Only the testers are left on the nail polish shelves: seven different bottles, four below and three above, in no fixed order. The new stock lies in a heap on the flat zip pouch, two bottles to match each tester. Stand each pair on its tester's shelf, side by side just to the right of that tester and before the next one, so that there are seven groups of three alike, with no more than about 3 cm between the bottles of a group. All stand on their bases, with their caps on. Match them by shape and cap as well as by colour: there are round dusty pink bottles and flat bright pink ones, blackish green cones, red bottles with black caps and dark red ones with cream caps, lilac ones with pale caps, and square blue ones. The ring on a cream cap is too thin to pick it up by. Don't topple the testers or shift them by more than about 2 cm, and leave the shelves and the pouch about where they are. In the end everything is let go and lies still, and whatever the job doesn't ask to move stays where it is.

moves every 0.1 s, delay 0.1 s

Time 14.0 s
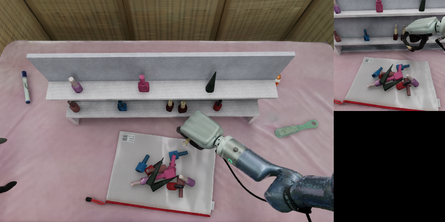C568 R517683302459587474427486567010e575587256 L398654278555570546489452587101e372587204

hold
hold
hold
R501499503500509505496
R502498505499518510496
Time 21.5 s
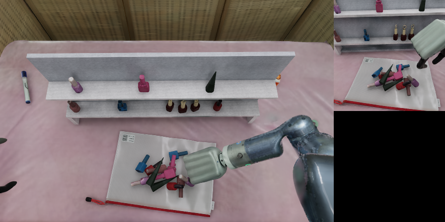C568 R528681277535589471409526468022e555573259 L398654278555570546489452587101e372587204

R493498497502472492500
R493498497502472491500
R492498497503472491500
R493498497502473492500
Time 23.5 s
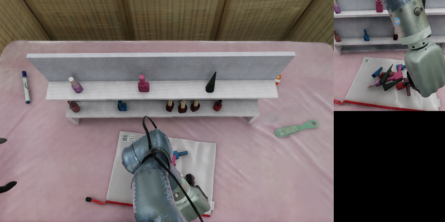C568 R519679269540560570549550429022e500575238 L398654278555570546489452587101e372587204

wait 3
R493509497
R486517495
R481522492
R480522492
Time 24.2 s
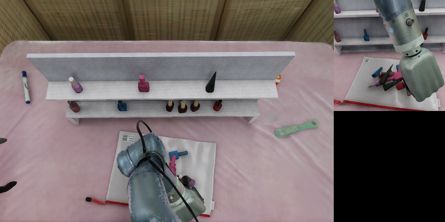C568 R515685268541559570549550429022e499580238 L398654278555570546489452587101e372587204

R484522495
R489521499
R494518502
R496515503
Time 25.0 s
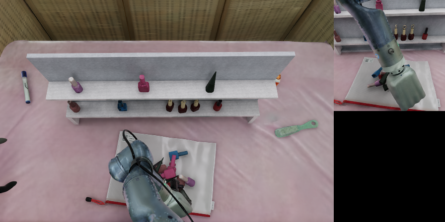C568 R509697268540560569549550429022e500594239 L398654278555570546489452587101e372587204

R500502501
hold
R501500500499500500474
R501500500499500500474
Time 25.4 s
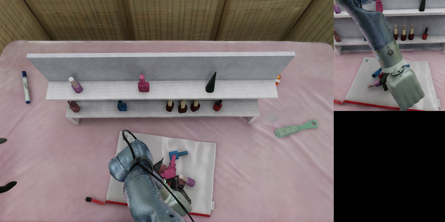C568 R509698268540560569549550428010e500595240 L398654278555570546489452587101e372587204

R500500500500499500493
R500500500500499500495
R500500500500500500495
R500500500500500500495
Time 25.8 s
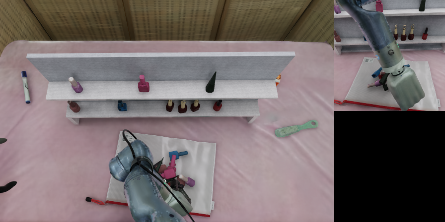C568 R509698268540560569550550429010e500595240 L398654278555570546489452587101e372587204

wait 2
R500491500
R500482500
R501468498499503504495
R504460494497505508495
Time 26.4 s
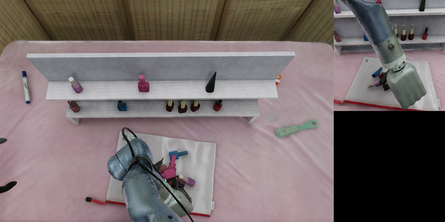C568 R510693268539561569549550429010e500589240 L398654278555570546489452587101e372587204

R511457492496513513495
R516460489494520516495
R519467491493524516495
R517475494493524515495
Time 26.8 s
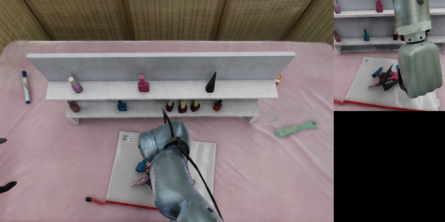C568 R514677265539573557524551418010e509569244 L398654278555570546489452587101e372587204

R517481498494524514495
R516484500494525514495
R516488503493525513495
R515490504493524513495
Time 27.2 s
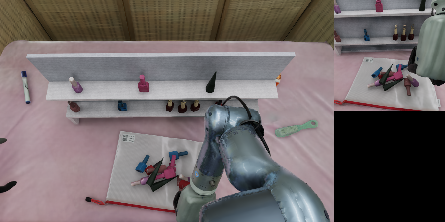C568 R521669264538586533480543412010e530561252 L398654278555570546489452587101e372587204

R514492507493524513495
R514493508493525514495
R513495509493525514495
R512495510493524513495
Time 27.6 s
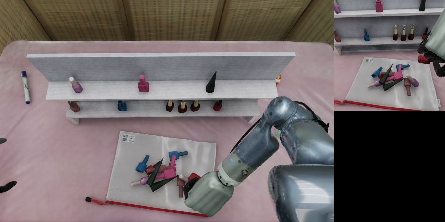C568 R526666267528595512443526422010e548564256 L398654278555570546489452587101e372587204

R511496511493524513495
R511497512494524513495
R511498512493524513495
R510499512493524514495
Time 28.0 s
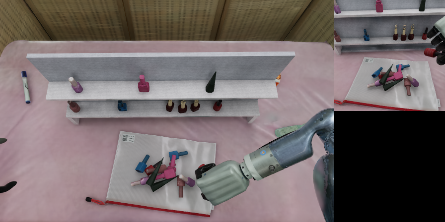C568 R531665272511599495417507445010e564571257 L398654278555570546489452587101e372587204

R510500513494524514495
R510500512493524514495
R509500513493523514495
R509501513493523514495
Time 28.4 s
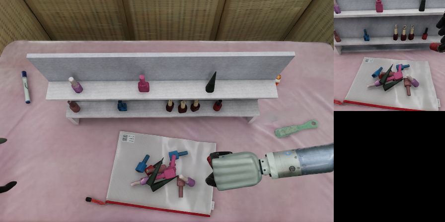C568 R535665276491599486405487473010e575579254 L398654278555570546489452587101e372587204

R509502514493524514495
R509502513493524513495
R508502513493523514495
R508503514493523514495
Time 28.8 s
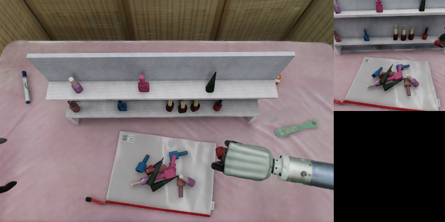C568 R539666282467593484406468508010e585588250 L398654278555570546489452587101e372587204

R508503514493524514495
R507503514493524514495
R507504513492524515495
R507504514492523515495
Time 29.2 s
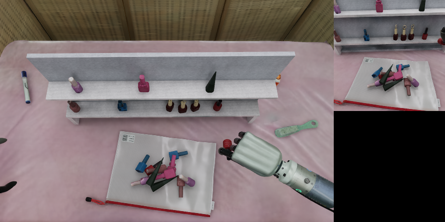C568 R542667288444583491422453542010e591595245 L398654278555570546489452587101e372587204

R506504514493523514495
R506504515493524514495
R505505514493524515495
R505505514493523515495
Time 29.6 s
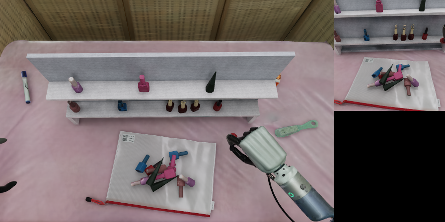C568 R546668294428569506452445568010e594602241 L398654278555570546489452587101e372587204

R504504513493521514495
R504503512494519513495
R501502506497511508495
R499501501499503503495
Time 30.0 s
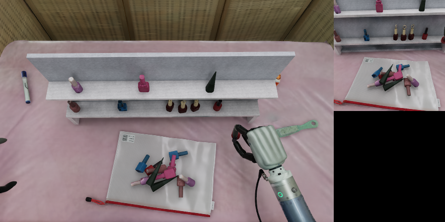C568 R548670300421556522485445582010e594607238 L398654278555570546489452587101e372587204

hold
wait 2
R503502508497508505495
R505504516493516510495
R503505517491520514495
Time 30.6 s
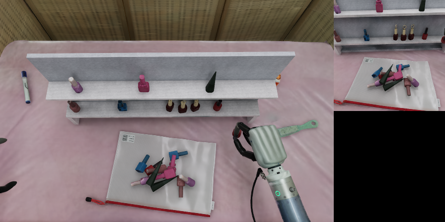C568 R550670302420553528494447585010e593609238 L398654278555570546489452587101e372587204

R502503517492520515495
R502501516493521515495
R502500515493521515495
R501498513493521515495
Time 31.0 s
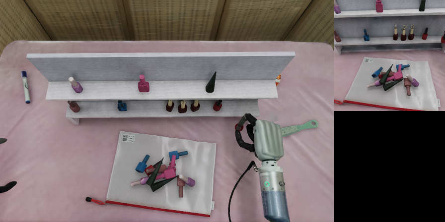C568 R553672309422542547530460586010e591612238 L398654278555570546489452587101e372587204

R501498512494521515495
R500498511495521515495
R500499509495521515495
R500499509495522515495
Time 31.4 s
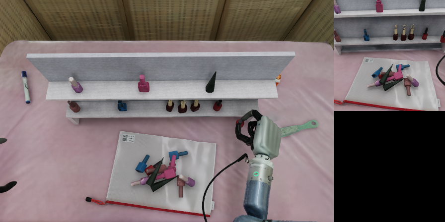C568 R554672313433533566562476575010e586617240 L398654278555570546489452587101e372587204

R500500509495522514495
R499503511496522514495
R499506512496523514495
R496508518497516509495
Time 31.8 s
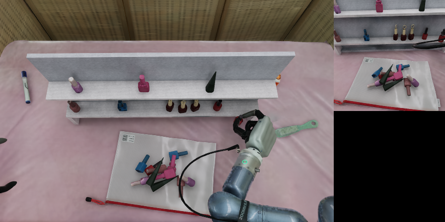C568 R555674317451526583585496552010e577623243 L398654278555570546489452587101e372587204

R494507524499510505495
R493505524500504502495
R493503522
R495503518
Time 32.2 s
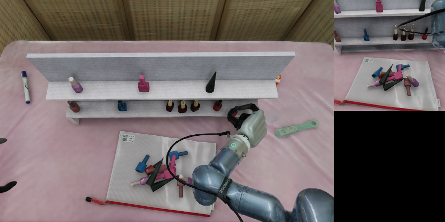C568 R553676326460525588591502541010e567625247 L398654278555570546489452587101e372587204

R495504515
R496506509
R497506505
R498504502
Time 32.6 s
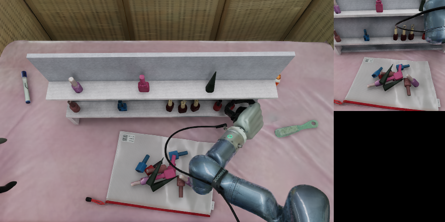C568 R552678331460525588591502541010e564624248 L398654278555570546489452587101e372587204

R498501501
hold
hold
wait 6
R500500500500500500523 L511503500500503501460
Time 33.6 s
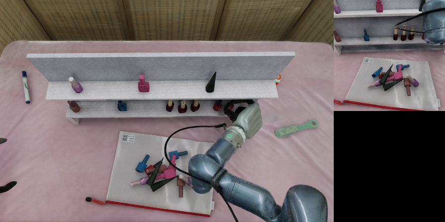C568 R551678331460525588591502541010e563625248 L398654278555570546489452587101e373587204

R500500500500500500523 L522507501500505503460
R500500500500500500513 L538512501499509504460
L547515501499511504466
R503495495 L556517501499512504478
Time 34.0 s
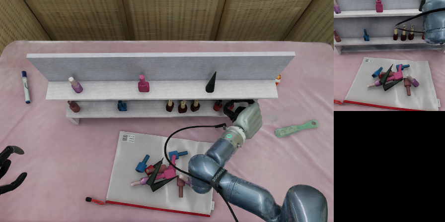C568 R551678331460525588591502541020e564624248 L409657279555573541499452587038e373591206

R506490489 L561518501499512505500
R512487480500499499500 L564518501499512505500
R512486474501497498500 L564518502499512505500
R506495473501488494500 L563519502499512505500
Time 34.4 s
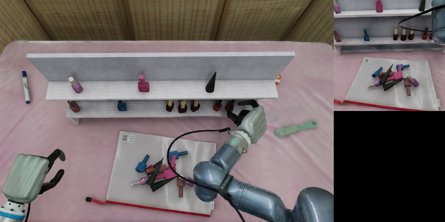C568 R553674326458524588590502543020e569624247 L432665280553579531519453586024e375601213

R498504475501480490500 L563518502500512504500
R496508478501477488500 L563518502499512504500
R495505482501477488500 L562518502499511505500
R496502485500477488500 L562517502500511506500
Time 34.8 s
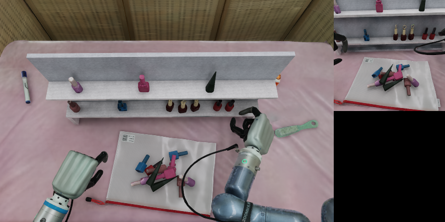C568 R552674316438529572573487568020e582620241 L460674280550584521539457581024e384614223

R496501486500477488500 L563518501500512505500
R497500487500478488500 L563518501499512505500
R498500487499478487500 L562518502499511506500
R498499487499478487500 L556515501500510505500
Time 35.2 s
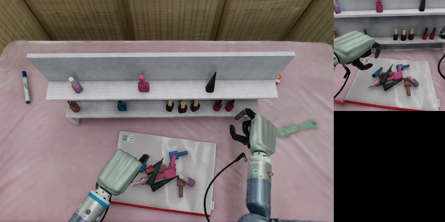C568 R550673312423541550544477587020e591611240 L485682281544589513555461574024e396624233

R499500486500479488500 L550514501500509505500
R499502486499483490500 L538511501500507504500
R501503488499487491500 L530507501500506503500
R501501493500493495500 L515504501500503502500
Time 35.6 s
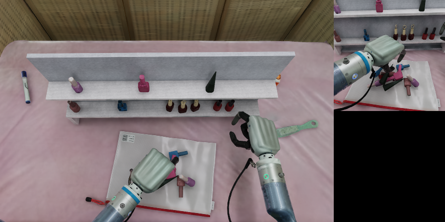C568 R548673307420552529517473595020e595602239 L501686281540591509565465567024e407628239

R502502497500498498500 L506501501
R502501500
R502501500
R502501500
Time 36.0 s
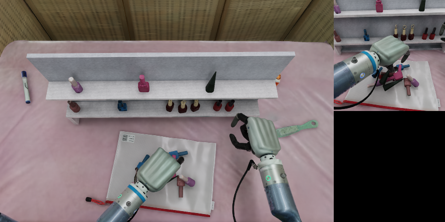C568 R548673306420553528515472595020e595601239 L503687281539591508566465567024e411630240

R502501500
R502501500
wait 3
L508505493
L517510487
L520511484
L518510486
L511512492
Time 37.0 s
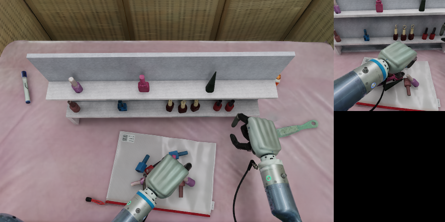C568 R549673306420553528515472595020e595601239 L510690276540591508566466567024e415634238

L506515497
L501515501
L501513500
L501509500e508500504
